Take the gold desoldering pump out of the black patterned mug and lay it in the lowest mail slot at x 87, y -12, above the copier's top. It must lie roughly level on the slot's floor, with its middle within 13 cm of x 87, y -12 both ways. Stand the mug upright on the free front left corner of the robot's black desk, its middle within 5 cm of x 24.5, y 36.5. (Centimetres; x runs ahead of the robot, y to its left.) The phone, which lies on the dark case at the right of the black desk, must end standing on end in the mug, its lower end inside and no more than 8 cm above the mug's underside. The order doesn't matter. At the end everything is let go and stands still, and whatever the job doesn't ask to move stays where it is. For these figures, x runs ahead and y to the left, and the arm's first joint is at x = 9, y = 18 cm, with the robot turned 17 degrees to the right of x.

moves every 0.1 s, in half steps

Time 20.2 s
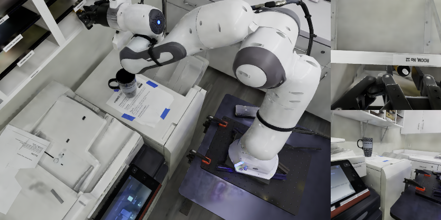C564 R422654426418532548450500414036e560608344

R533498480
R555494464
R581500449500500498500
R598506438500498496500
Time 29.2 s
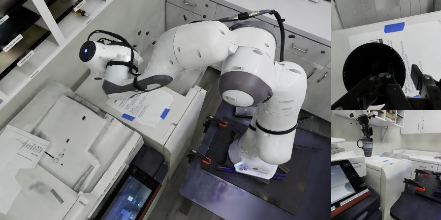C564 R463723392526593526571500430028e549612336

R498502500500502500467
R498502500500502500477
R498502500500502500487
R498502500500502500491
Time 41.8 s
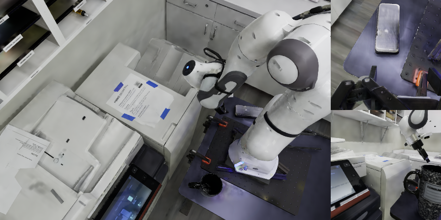C564 R577755379562578492490498401080e581601338

R545514524502502496500
R544512521
R540510519502502496500
R534508516
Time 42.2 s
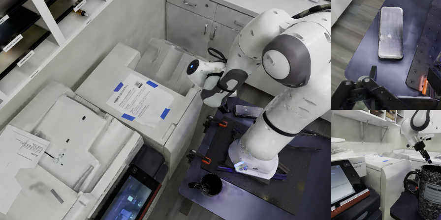C564 R582757381562578491488498401080e580602340

R533506514502502496500
R530506516
R530506516504502497500
R528504516504502497500
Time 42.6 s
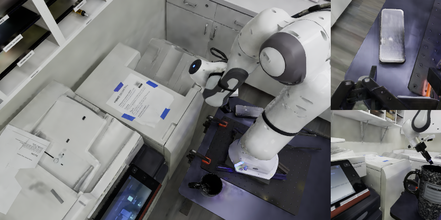C564 R584758381562578490487498401080e579603342

R525502513
R519500512
R515498512
R513496512
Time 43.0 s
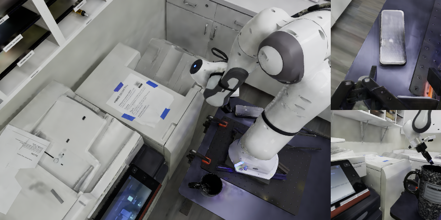C564 R585759381562577489486498401080e579603343

R513496512
R513496512
R511496509
R507498507
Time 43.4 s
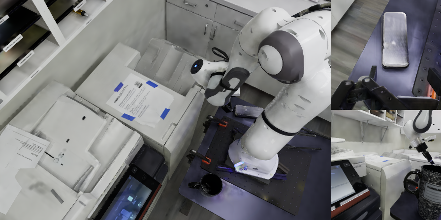C564 R587758383563577491486500401080e579603343

R502498502
hold
hold
hold
R514524498
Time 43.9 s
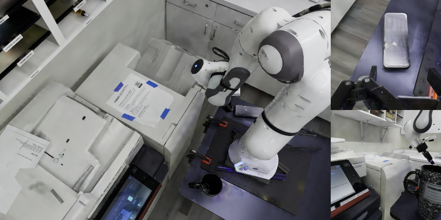C564 R587758383563577491486500401080e579603343

R527544495
R531550492
R535554490
R535552492
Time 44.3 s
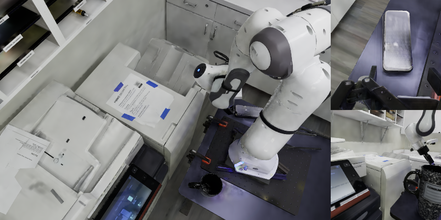C564 R591764382563577492487501401080e575605347

R533546496
R527538495
R525530497
R520526500
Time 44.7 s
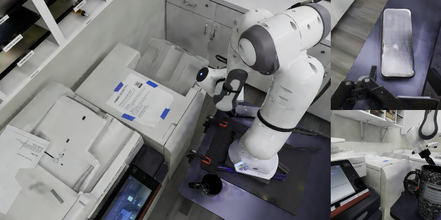C564 R594769381563577492487500401080e571608352

R520522502
R518522502
R518522504
R518522504
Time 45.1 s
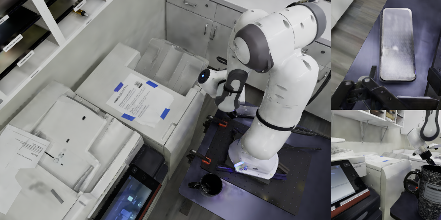C564 R596772380563577492487500401080e569609354

R517518506
R513514508
R509510509
R507506509
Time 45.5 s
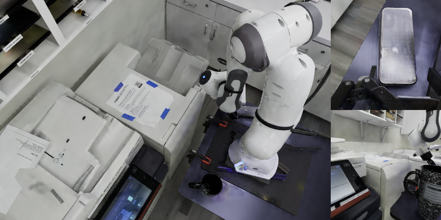C564 R597773380563577492487500401080e568610356

R505504509
R505504509
R505504509
R503504504
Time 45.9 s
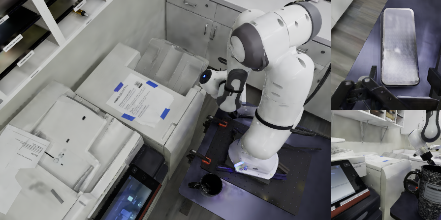C564 R598773381563577491486500401080e568610357

hold
hold
hold
hold
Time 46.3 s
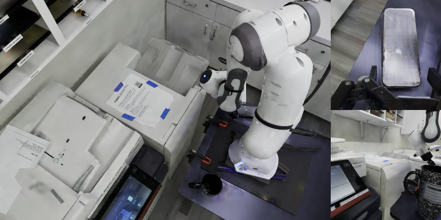C564 R598774381563577491486500401080e567611357

hold
hold
hold
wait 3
R500498500500498500460
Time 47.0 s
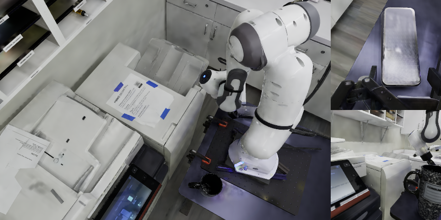C564 R598774381563577491486500401078e567611357

R500498500500498500460
R500498500500498500460
R500498500500500500460
R500498500500500500460
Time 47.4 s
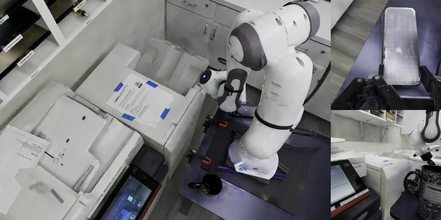C564 R598774381563577492487500401058e567611357

R500498500500500500460
R500498500500500500460
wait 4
R494472499498498500490
R488444499496496501490
R466426498485486506490
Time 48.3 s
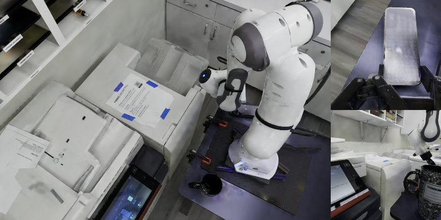C564 R597771383564577493489499401058e569609355

R447414491476478511490
R426410481468472516490
R418408476464466518490
R413410467461464519490
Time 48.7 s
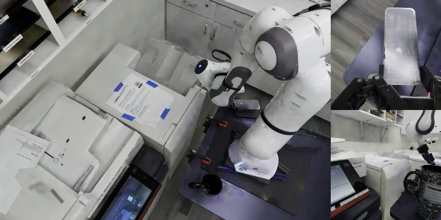C564 R587760384560580491504486401058e579603344

R412412463459462519490
R411412457459462519490
R411414457459462519490
R409414455457462521490
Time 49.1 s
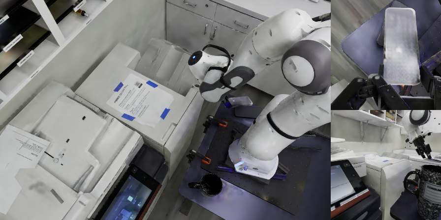C564 R575749380554583488525470408058e589600333

R409416453457462521490
R410418449457462521490
R410418445457462519490
R411420437457460519490
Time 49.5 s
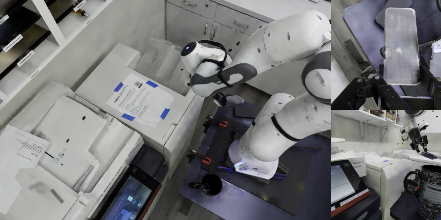C564 R563738374549585482545457421058e596600328

R412422431457460519490
R415424425457460521490
R417424421455460521490
R422426416455460521490
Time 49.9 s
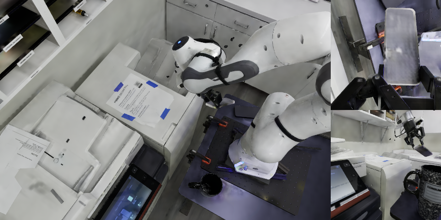C564 R552728366545586476563450441058e601600326

R424426412455460519490
R428432411457462519490
R435434409457462519490
R450452429468472514490
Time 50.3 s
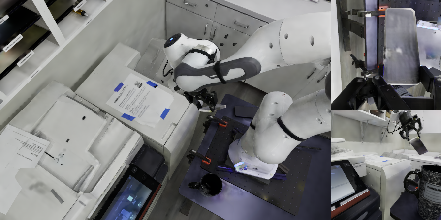C564 R543719355543585469577447463058e604600326

R457454426468474512490
R457454420466474512490
R457450408464470514490
R456448402462468515490
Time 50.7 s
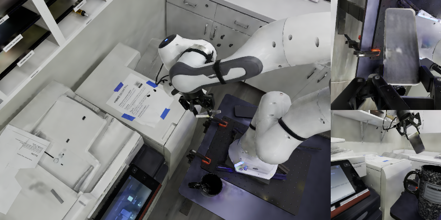C564 R539714346543583464583448480058e605601326

R458450396462466517490
R463452395462466517490
R469454391462466517490
R475456390462466517490
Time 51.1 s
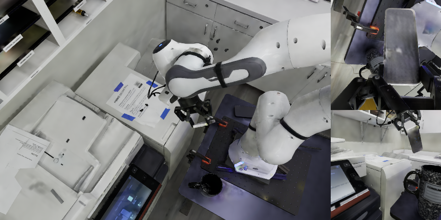C564 R534709333543581459589454502058e607601327

R482458387460466515490
R488462386460466515490
R496466385460466515490
R502470383460466515490
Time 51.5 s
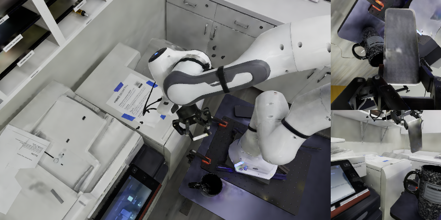C564 R533705320544577454590463524058e608601328

R510476382460466517490
R519480381460466517490
R527484382460466517490
R532486383460468515490
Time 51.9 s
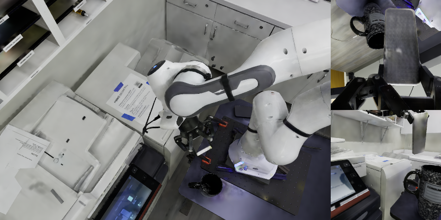C564 R535703306547573450586475544058e610602330

R525488412468478512490
R528490419471480510490
R525490427472482511490
R525490425472482513490
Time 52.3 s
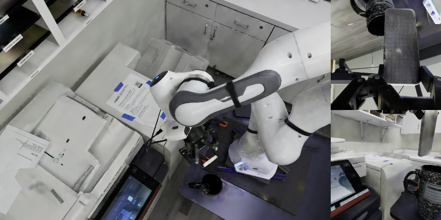C564 R539703297550569448581484556058e612603331

R520492438477486509490
R517492444479488509490
R513492447481490508490
R512492449481492508490
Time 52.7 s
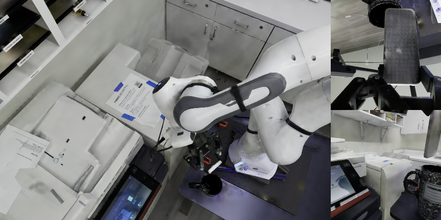C564 R543702292551568447577490562058e614603332

R510494451481492506490
R508494453483494506490
R508494455483494506490
R506494454483496506490
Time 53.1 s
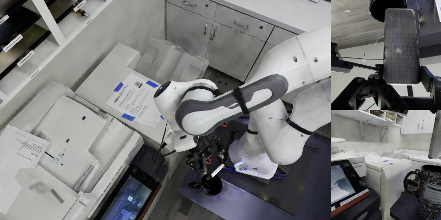C564 R545702289553566447575493566058e615604333

R506494454483496506490
R503496460485498506490
R500496466487500504490
R496496469489500505490
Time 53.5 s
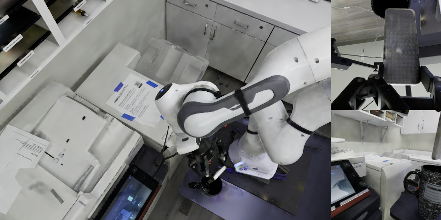C564 R546702288553566446573496568058e616604333

R495496471490502503490
R493496471492502503490
R493496471492502503490
R495496477492500503490
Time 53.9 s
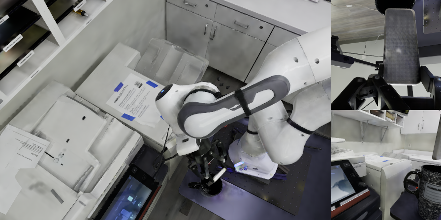C564 R545702285552565445574498567058e616604333

R498498486
R499498494
hold
hold
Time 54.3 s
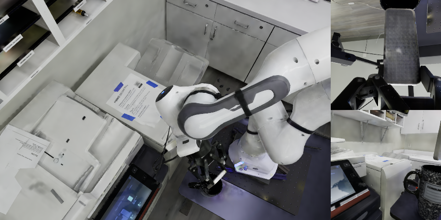C564 R545701284552564443574500568058e615604334

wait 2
R500530502
R500560502
R500560502
R502574500
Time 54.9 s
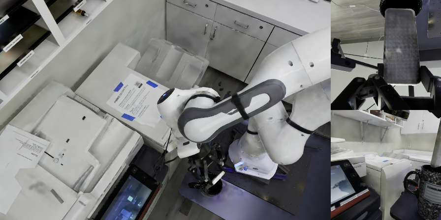C564 R545708284551565443574501567058e613603333

R500582500
R498584500
R500588500
R500582502
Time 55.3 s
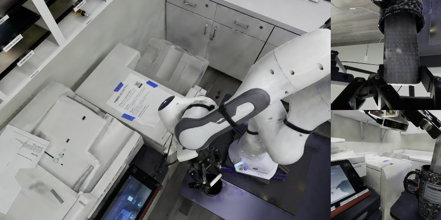C564 R545719284550565443574501567058e605601332

R498574502
R498564502
R498550502
R498542502
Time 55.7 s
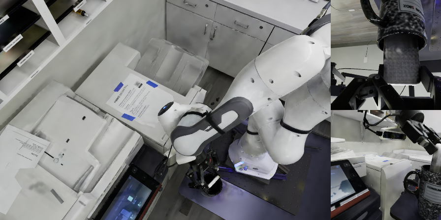C564 R545728284551565443574501567058e595600330

R500534502
R498528502
R500526500
R498524500
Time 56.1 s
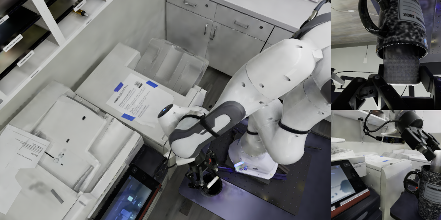C564 R545732284551565443574501567058e591600329

R500524500e463500504
R500524502e465502504
R500518502
R500512502
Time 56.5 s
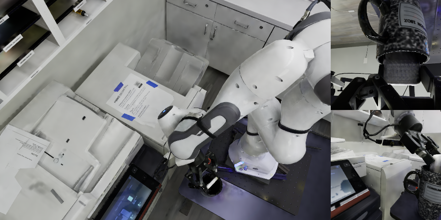C564 R545735284551564443574501567058e587600330

R500508502
R500504502
hold
hold
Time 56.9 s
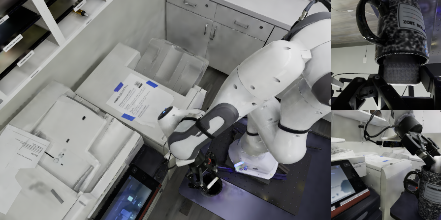C564 R545736284552564443574500567058e586600329

R496500501
R496500501
hold
hold
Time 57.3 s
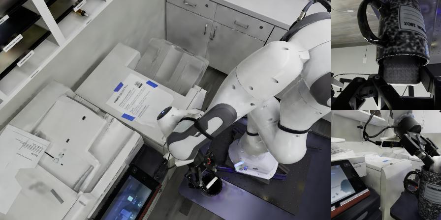C564 R545736284552564443574500567058e585600329

hold
hold
hold
R502496500500500500518
